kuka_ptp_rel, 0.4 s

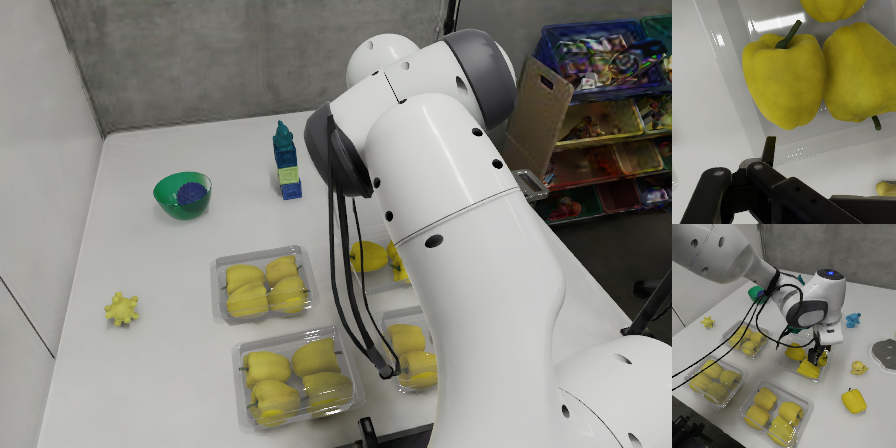R joints 15 55 -35 -97 44 139 62, 630 -202 107, 1 -2 -100, 97 -25 2, 87. Camera -112 214 860, 73 -19 -66, -26 -97 0

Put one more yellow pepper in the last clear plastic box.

PTP_REL {A1 -2.93, A2 -0.19, A3 -1.12, A4 -0.69, A5 1.02, A6 -0.23, A7 -0.33}
GRIP(87.8)
